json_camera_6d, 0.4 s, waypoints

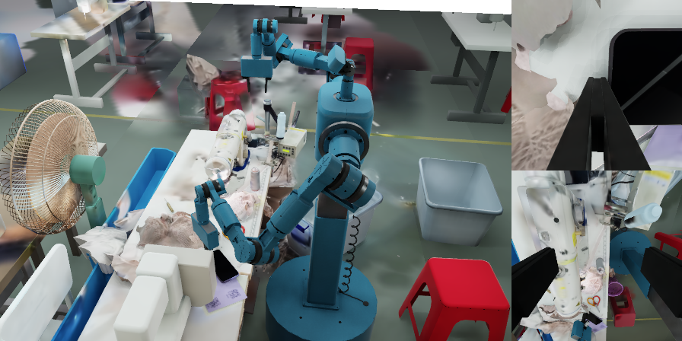R 8 -382 2118, 2 82 57, 99 7 -14, 72. L -192 320 1811, 4 81 59, 55 47 -69, 0. Camera 1308, 0 -83 -56
{"right": {"position": [0.008, -0.382, 2.118], "rotation": [0.157, -0.567, 0.808, 0.987, 0.070, -0.143], "gripper": 0.072}, "left": {"position": [-0.192, 0.320, 1.811], "rotation": [0.834, -0.352, 0.424, 0.549, 0.473, -0.688], "gripper": 0.000}}

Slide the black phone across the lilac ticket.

{"right": {"position": [0.008, -0.382, 2.118], "rotation": [0.157, -0.567, 0.808, 0.987, 0.070, -0.143], "gripper": 0.072}, "left": {"position": [-0.163, 0.352, 1.766], "rotation": [0.787, -0.391, 0.478, 0.616, 0.444, -0.651], "gripper": 0.000}}
